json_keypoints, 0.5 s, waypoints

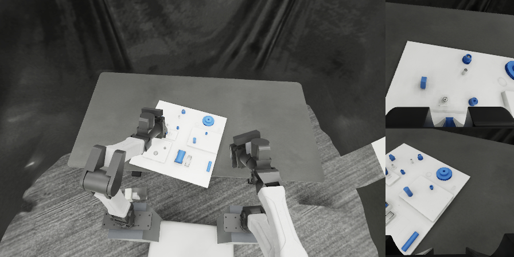R 245 -200 136, 72 26 -64, 34 -94 0, 48. L 411 126 37, 75 -33 -58, -25 -95 21, 9. Camera -92 -14 961, 49 0 -87, 2 -100 1
{"right": {"points": [158.4, -232.0, 212.9, 233.3, -168.4, 136.1, 256.6, -232.3, 136.1]}, "left": {"points": [321.5, 165.0, 106.2, 407.6, 112.0, 39.9, 415.0, 139.8, 33.8]}}

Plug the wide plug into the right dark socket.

{"right": {"points": [158.6, -232.1, 213.2, 233.3, -167.9, 136.4, 256.8, -232.8, 136.1]}, "left": {"points": [304.7, 162.2, 86.4, 402.7, 118.3, 32.1, 408.2, 137.5, 30.1]}}
